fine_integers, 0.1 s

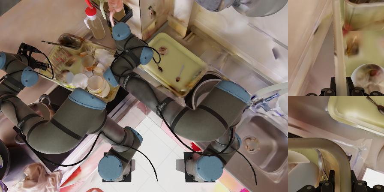R 530 158 212, 0 0 -100, -39 -92 0, 24. L 543 621 214, 39 -15 -91, -38 -92 -1, 19. Camera 32 32 1218, 30 4 -95, 0 -100 -4
52984,15763,21184,-30763,6166,32,2429,54299,62058,21448,29389,-5858,6480,1853

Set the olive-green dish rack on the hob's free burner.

52938,15813,20863,-30780,6127,62,3,54281,61986,20935,29354,-5804,6436,44
